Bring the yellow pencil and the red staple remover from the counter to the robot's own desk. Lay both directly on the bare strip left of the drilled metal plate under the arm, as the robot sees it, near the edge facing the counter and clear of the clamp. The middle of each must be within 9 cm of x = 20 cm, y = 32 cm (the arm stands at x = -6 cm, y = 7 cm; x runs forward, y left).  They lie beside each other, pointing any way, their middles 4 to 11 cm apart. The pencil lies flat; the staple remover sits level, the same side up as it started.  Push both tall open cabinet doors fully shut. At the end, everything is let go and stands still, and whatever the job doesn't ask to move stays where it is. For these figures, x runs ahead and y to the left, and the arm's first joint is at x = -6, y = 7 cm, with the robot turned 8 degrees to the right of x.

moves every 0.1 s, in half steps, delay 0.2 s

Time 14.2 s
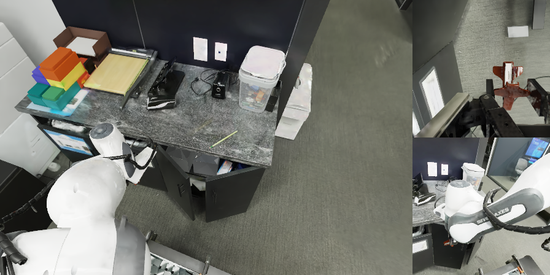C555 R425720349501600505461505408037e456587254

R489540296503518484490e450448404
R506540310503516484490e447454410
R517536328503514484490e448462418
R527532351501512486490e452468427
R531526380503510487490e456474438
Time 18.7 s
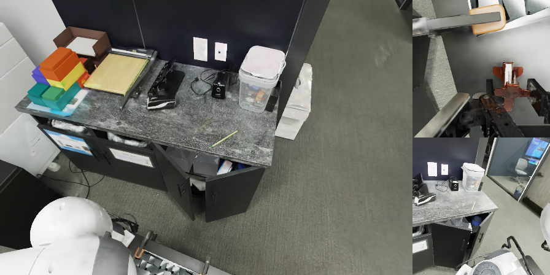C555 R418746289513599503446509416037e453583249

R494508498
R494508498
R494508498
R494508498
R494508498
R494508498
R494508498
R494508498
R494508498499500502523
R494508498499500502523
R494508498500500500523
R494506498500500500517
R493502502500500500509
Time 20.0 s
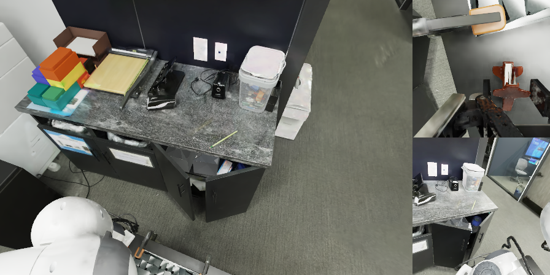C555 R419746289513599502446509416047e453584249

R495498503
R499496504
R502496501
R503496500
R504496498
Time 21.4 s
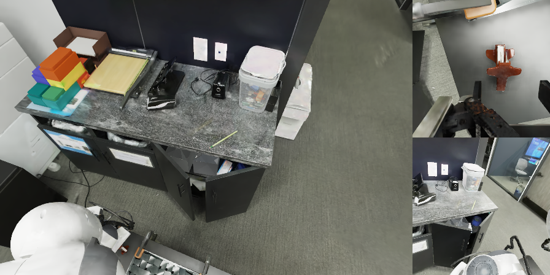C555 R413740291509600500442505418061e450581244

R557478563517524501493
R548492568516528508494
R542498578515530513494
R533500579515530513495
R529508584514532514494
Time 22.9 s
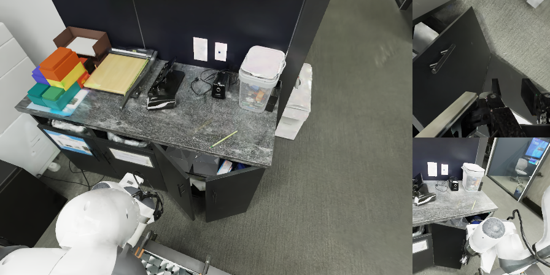C555 R437733330507596527407516467026e459584248

R536562569513528513495
R538566570514530514493
R538568573516530516493
R536566569514528514495
R540568571514530514494
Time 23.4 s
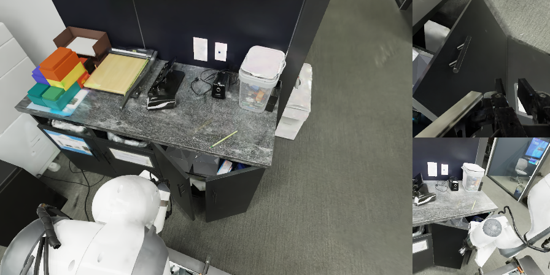C555 R446740341508593535402513488016e464592258

R545570574514532514494
R545566571515530513494
R547562575517530514494
R547560578517532514494
R544552572516530516500
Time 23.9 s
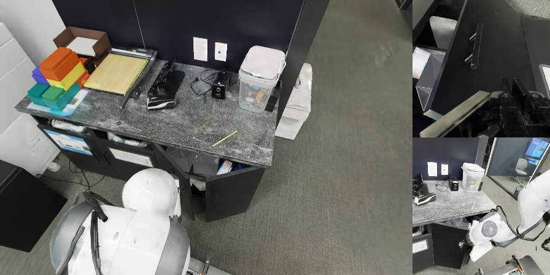C555 R455748353511590542401508509006e470602266

R544546578515520510500
R546542582516510506500
R541534573513504503500
R541530576513500503500
R546526579514500501500
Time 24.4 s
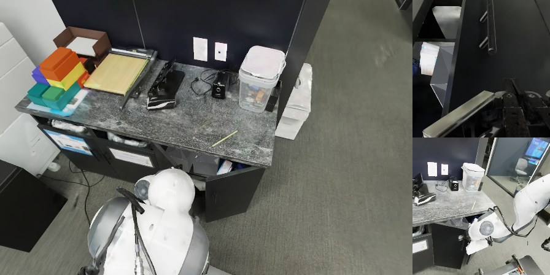C555 R465754366514586550403502524000e479613270

R540522571514498501500
R544522575514500501500
R553520583516500500500
R549518576513500500500
R552518582514498499500
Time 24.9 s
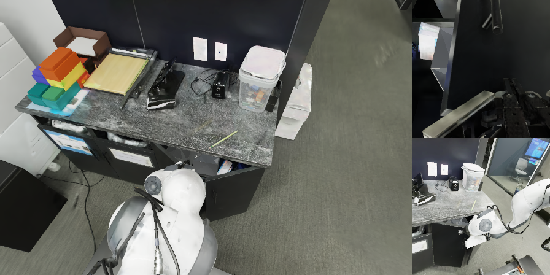C555 R471755377515582555403501525000e483620272

R550518580514498499500
R544518572513496500500
R541520567510496500500
R537520559508494499500
R529520547507494501500
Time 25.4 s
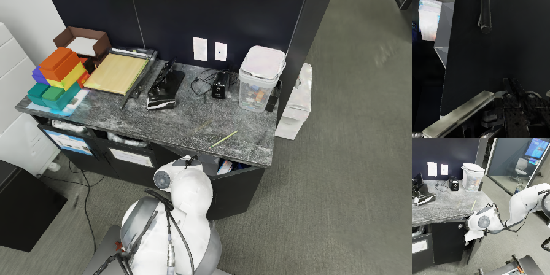C555 R480755389518577561404501527000e485628274

R525520539504494501500
R520518532503494503500
R518518528500494503500
R513518521500494503500
R512518517
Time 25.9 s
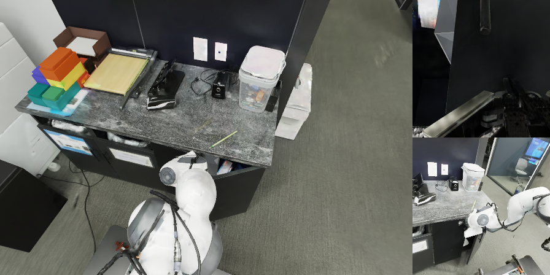C555 R484755396519575564404501527000e486634276

R511520515
R511520515
R513520513
R513520513
R513520513
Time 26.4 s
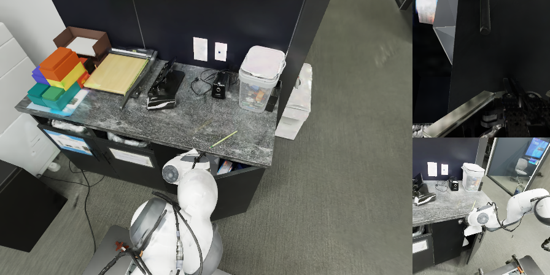C555 R486755399518574564403500526000e487637276

R510520510
R508520509
R506520505
R505520504
R505520504
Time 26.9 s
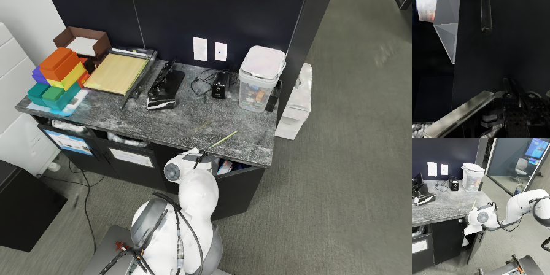C555 R487755400518574564403500526000e487638276

R505520504
R505518504
R503514503
R502506504
R502500504
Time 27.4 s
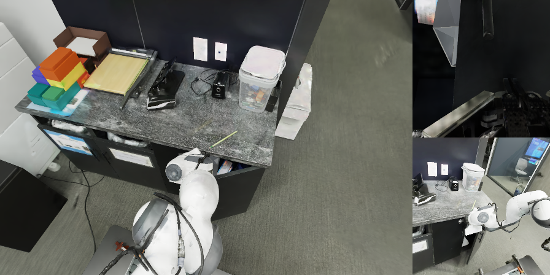C555 R487757400516575564403500525000e487640277

R500496503
R502494504
R502492504
R502492504
R502492504
R502492504
R502492504
R502494504
R501474483497502500500
R503452461
R509424427494502501500
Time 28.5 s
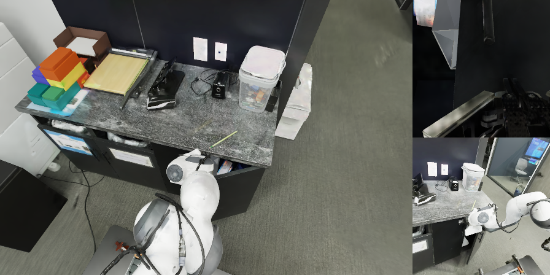C555 R487758400516575564403499525000e487639276

R515402393490504502500
R527414370487504503500
R534438352483506504500
R540456351483506504500
R523482374485506506500
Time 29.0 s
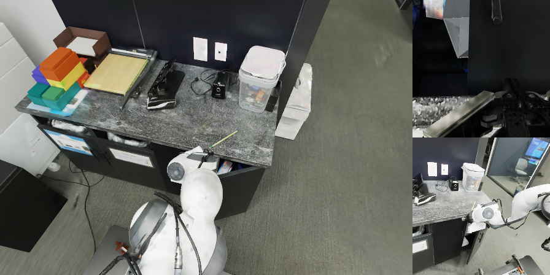C555 R491746395516575564403500525000e489629272

R525496375485506506500
R531504378485506506500
R539506374485506506500
R531506390486504504500
R532504389486502504500
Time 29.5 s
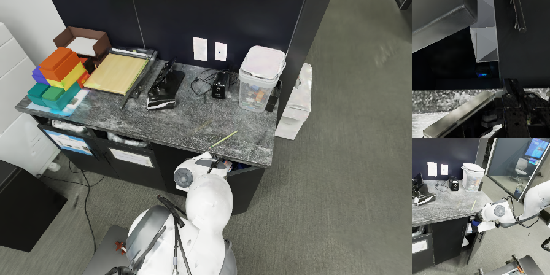C555 R499740381516578560404500527000e492618264

R534502386487502503500
R540500380486502504500
R528502394487500503500
R531512390486500501500
R530520388486500501500
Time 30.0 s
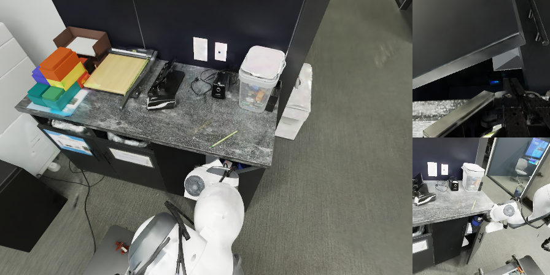C555 R509739370516581557404499529000e495614259

R533528382485500503500
R525554394483500504500
R517578410483500504500
R504596429485500506500
R490598471492500506500
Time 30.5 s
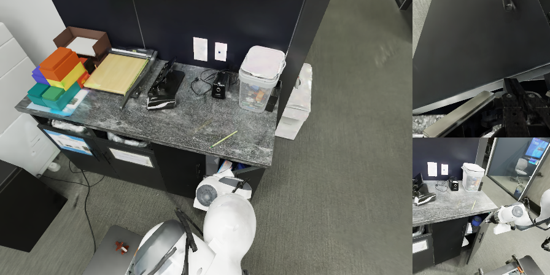C555 R520743357518584552405501531000e499614255

R488594511500498503500
R489572522
R487550547507498501500
R489532558511496499500
R491522552510496498500
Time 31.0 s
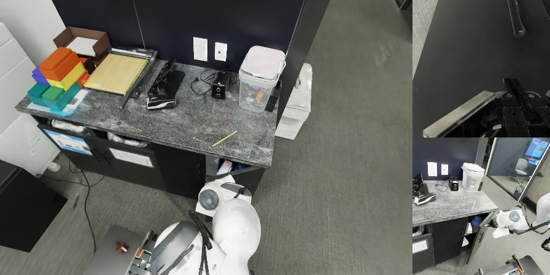C555 R520755360517584551405500531000e503622256

R489518561513496497500
R488516571513496497500
R490518559511496499500
R491518565513496497500
R489520564511496496500
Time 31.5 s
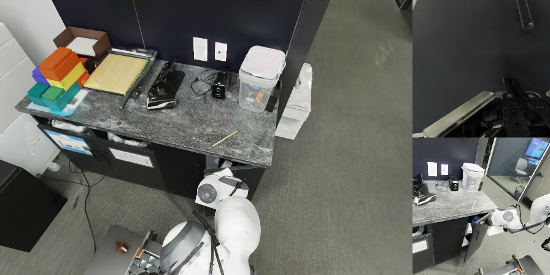C555 R519755372518580557405500530000e504630259

R489520558511498496500
R488520552508498496500
R487520544505498497500
R487518531
R488518524
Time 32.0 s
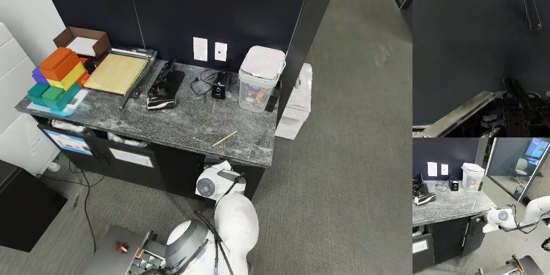C555 R519755385519575563404500530000e504639262

R489516520
R490518515
R490518510
R488520505
R489520501
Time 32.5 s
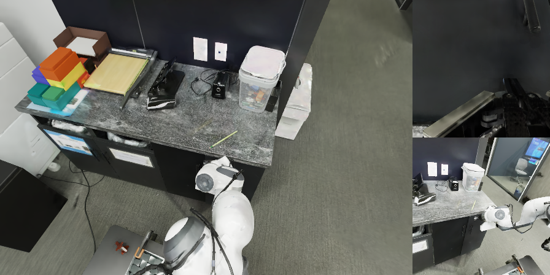C555 R519755390520574564404500529000e503642264

R489520501
R489516504
R489514507
R489514507
R489512507
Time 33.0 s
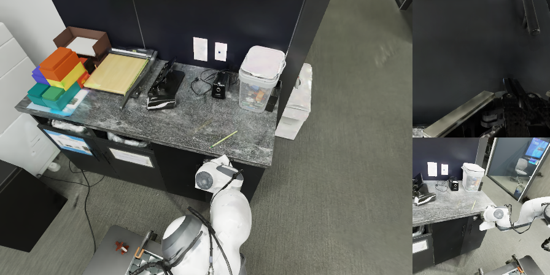C555 R519756391520575563404501529000e502643266

R489510507
R489510507
R489510507
R489510507
R489510507
R489510507
R489510507
R489510507
R489510507
R489510507
R489510507
R485494487498506506500
R480480468494512508500
R475448446487524513514
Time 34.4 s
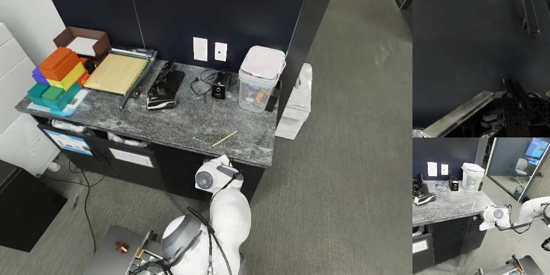C555 R519756391520575563404501529000e501643266

R470418426481532513508
R476388428476536514510
R482372431470538511500
R491366454470538511508
R496366476471538510505
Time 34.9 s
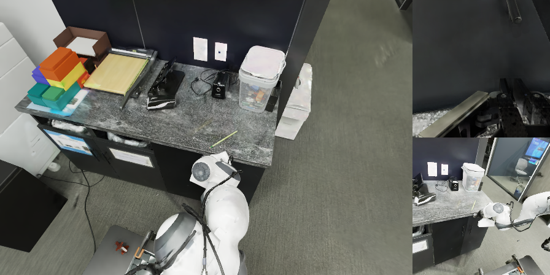C555 R517745389521581554412492547013e499631264

R499402507473538511509
R501448524470536514505
R498498512475526511500
R500534526477522512500
R503556534480518512500
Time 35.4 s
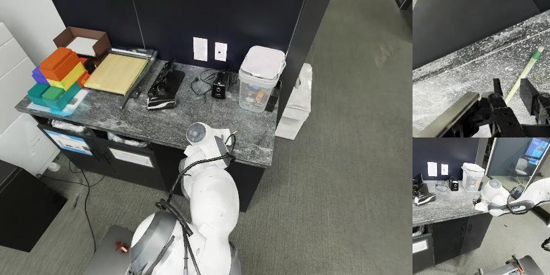C555 R518722395527589538427493568023e494620264

R505562541480518512500
R503554531485512509500
R500548528486512507508
R502544523486510507508
R503538518485510506506
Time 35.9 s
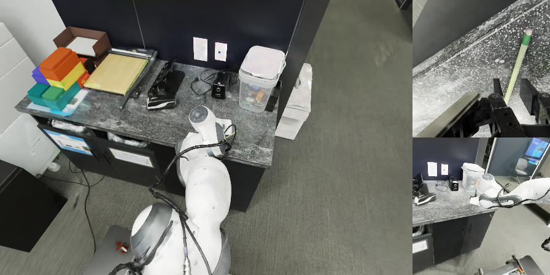C555 R520725402526592530434494575024e490628271

R503536515486508507500
R501534511488508505500
R499534507488506505500
R499534504488506505500
R499532504488506505500
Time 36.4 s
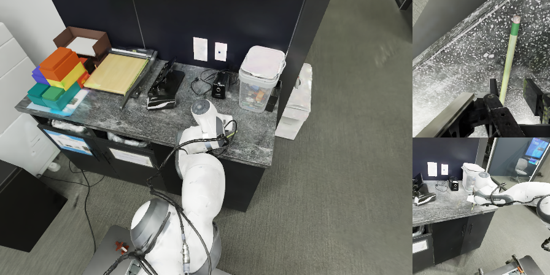C555 R521727408525593526438495579030e486639277

R497530503488506505500
R497530497489504504500
R496528492492502504500
R496528486492502504500
R497526482490500502500
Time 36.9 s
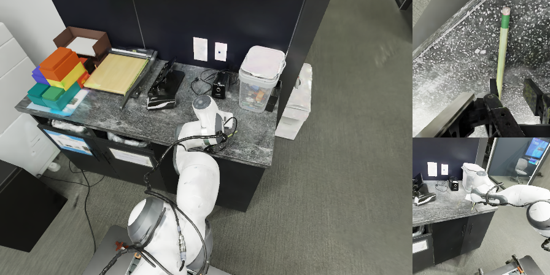C555 R521728412525594524441496580030e482645280

R495522481490500502500
R492522481490500502500
R493518484492500504500
R495512491
R498506493
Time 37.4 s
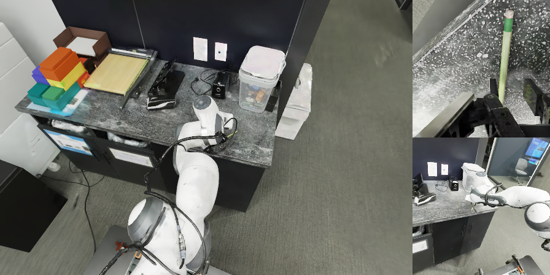C555 R521730411525595521441497581030e481647281

hold
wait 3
R506504502
R512510505
R512510507
R509516508
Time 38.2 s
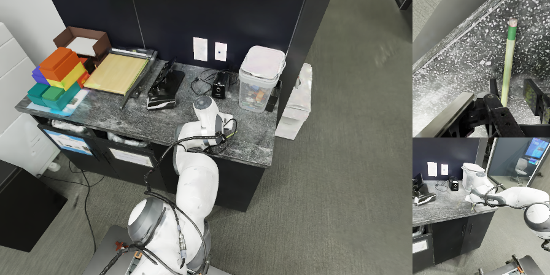C555 R521732409523595519441498581030e481648281

R505518509
R504516508
R504514508
R505514507
R505514507
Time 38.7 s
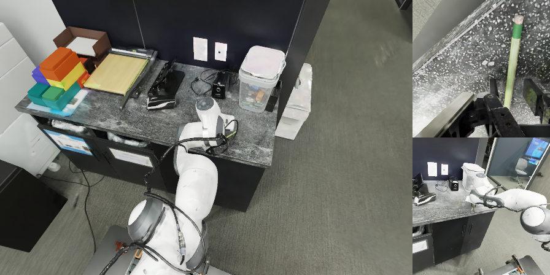C555 R522735410523595519441498581030e479653282

R506514508
R505510507
R503506505e492514504
R502506504
R503506503
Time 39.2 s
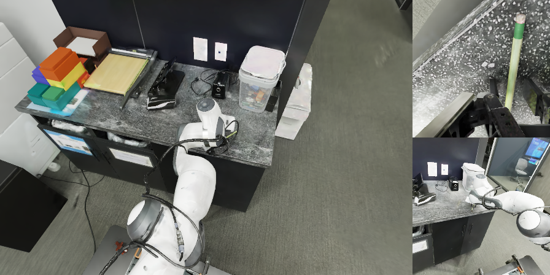C555 R523736411523595519441498581030e477656283

R503506503
R503506503
R502506501e500500500
R503506500e504498498
R501506498
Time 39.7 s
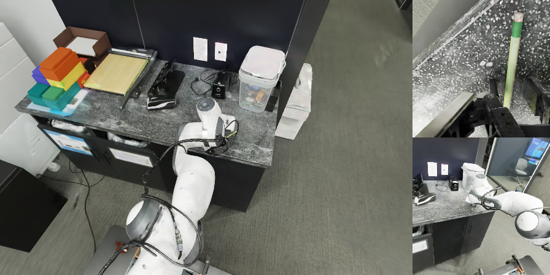C555 R523736411523595520441498581030e476657283

R501506498
R501506498
R501506498
R501506498
R501502498501500498494
R500498500501500498494
R500498500500500500472
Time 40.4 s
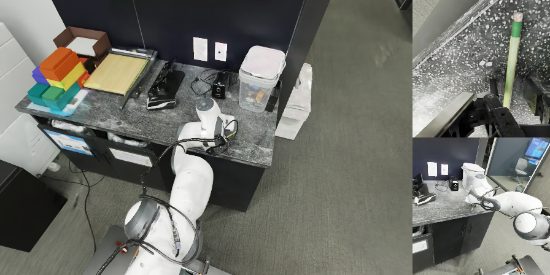C555 R523736411524595519441498581030e476658284

R496500499502500501477
R496500499502500501479e510486498
R496500499502500501487
R496500499502500501493
R496500499502500501493
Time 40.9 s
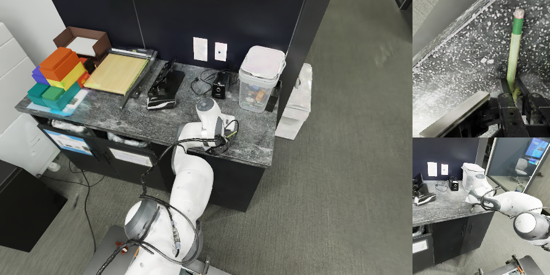C555 R524736411524595520441498581008e476658284

R494500498500500500493
R494500498
R494500498
R495500496
R495500496
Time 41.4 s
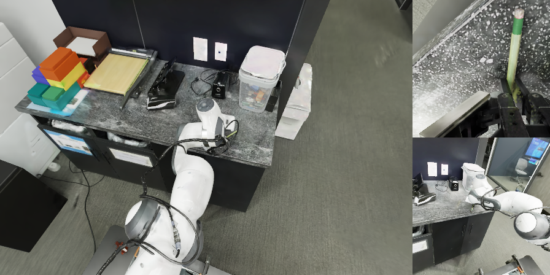C555 R524736412524595520441498581008e476657283

R495472493
R495442491
R494406472
R495376452
R491364420
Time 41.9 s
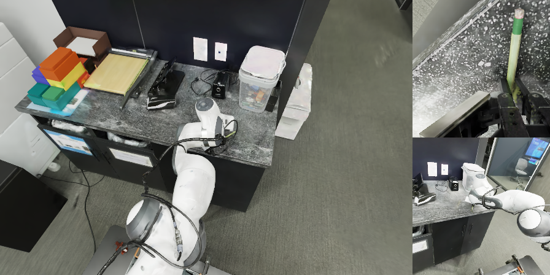C555 R522734411523595520441497581008e479652282

R485366392
R488406402
R482458418493498496493
R482492449494498498493
R492500478
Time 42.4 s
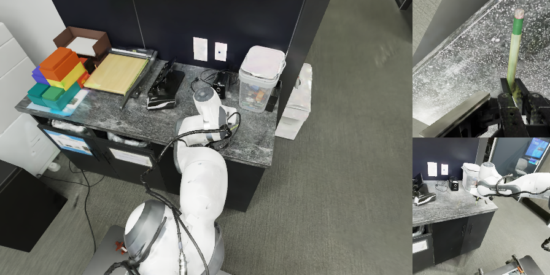C555 R521712401523595521442496581007e488627272

R503492497
R511484506
R514480509
R512484507
R508490506
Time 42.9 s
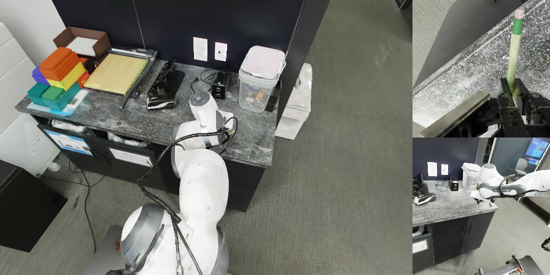C555 R518713396523595519441498581008e489620268

R503498505
R501502506
R501504506
R498504506
R498502506
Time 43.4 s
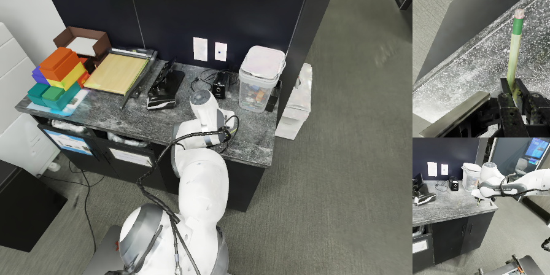C555 R520711396524595520441498581008e488619268

R498502506
R501500506
R502502504
R500502503
R499504502
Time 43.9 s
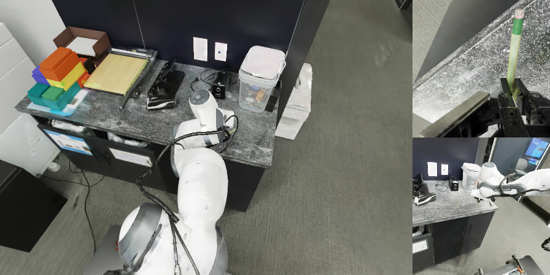C555 R519711396525595520441498581007e488620268

R499504502
R499504502
R499504502
hold
hold
hold
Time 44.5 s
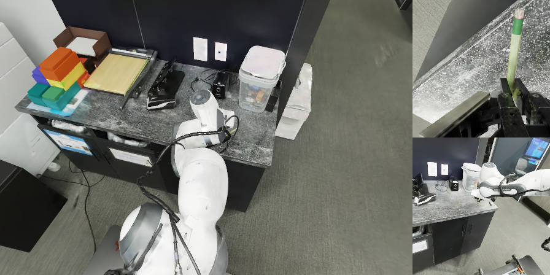C555 R520712397524595520441498581007e488620269

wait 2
R488500498e498496499
R458508494497498500493e496492499
R414518488495494503493e488484498
R360530475492492504493e483474496
R308540456489490504493e478462492
R269542431486488501493e472450487
